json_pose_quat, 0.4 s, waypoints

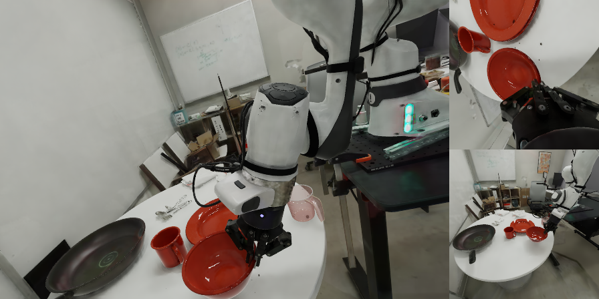R 466 331 100, 38 -5 -92, -91 14 -38, 4. Camera 381 672 455, 18 -94 -30, -95 -9 -31
{"arm": {"position": [0.466, 0.331, 0.100], "rotation": [0.131, -0.641, 0.742, -0.146], "gripper": 0.004}}

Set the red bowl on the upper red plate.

{"arm": {"position": [0.498, 0.178, 0.108], "rotation": [0.129, -0.641, 0.741, -0.149], "gripper": 0.000}}
